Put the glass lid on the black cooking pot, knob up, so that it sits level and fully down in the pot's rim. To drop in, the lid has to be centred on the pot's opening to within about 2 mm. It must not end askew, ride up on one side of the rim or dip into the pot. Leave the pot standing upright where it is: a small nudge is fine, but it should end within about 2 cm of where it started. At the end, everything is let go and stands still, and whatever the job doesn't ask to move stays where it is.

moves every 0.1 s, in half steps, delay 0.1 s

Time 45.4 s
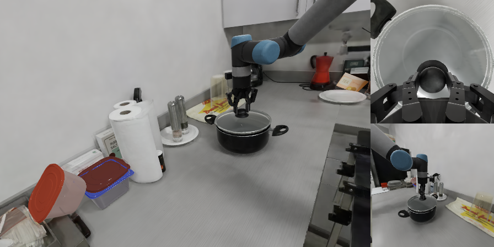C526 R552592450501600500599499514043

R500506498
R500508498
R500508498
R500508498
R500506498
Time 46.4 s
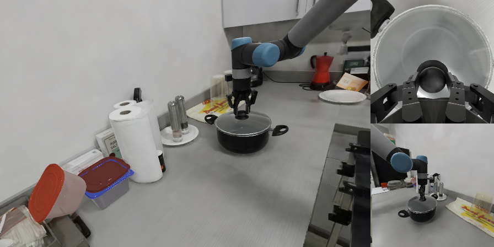C526 R552594450501600500599499514043

R500506498
R500506498
R500508498
R500506498
hold
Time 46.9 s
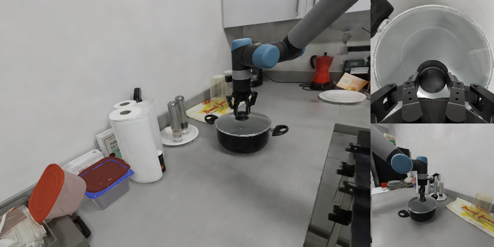C526 R552596450501600500599499514043

hold
hold
hold
R500500500500500500528
R500500500500500500528
R500500500500500500540
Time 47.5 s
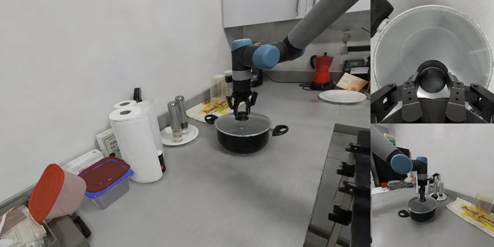C526 R552596450500600500599500514046

R500500500500500500536
R500492500500500500523
R500484500500500500511
R500458500
R500436502
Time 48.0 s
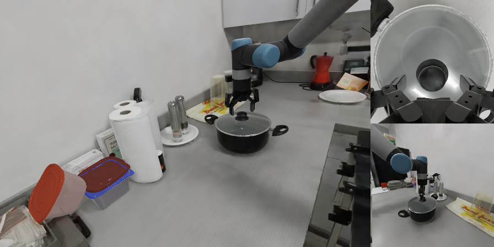C526 R552594449501600499599499514085

R498412502
R498404502
R500406502
R500416504
R500448504
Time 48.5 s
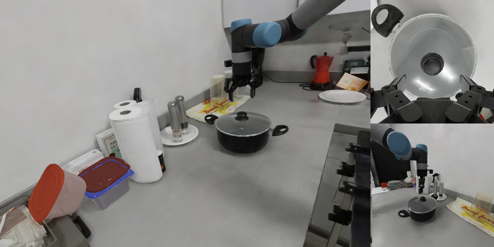C526 R552575449501600499599499514085

R500474504
R500492502
R500492502
R500494502
hold
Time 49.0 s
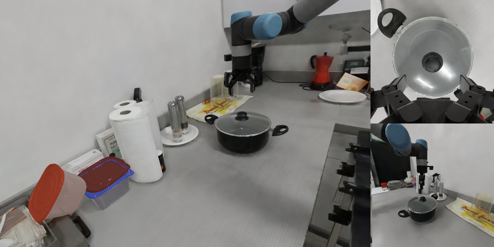C526 R551573450501600500599500514085

hold
hold
hold
hold
hold
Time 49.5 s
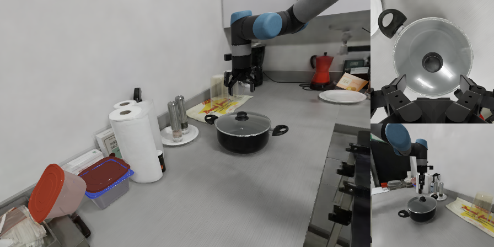C526 R551572450500600500599500514085

hold
hold
hold
hold
hold
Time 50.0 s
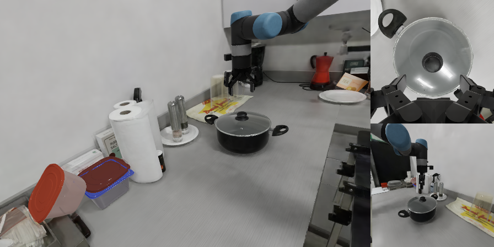C526 R551572450500600500599500514085

hold
hold
hold
hold
hold
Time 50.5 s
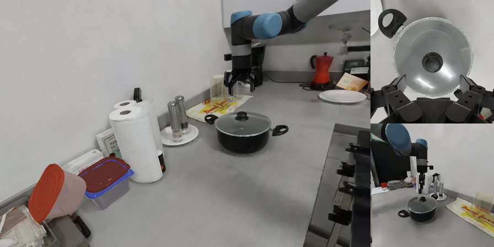C526 R551572450500600500599500514085

done
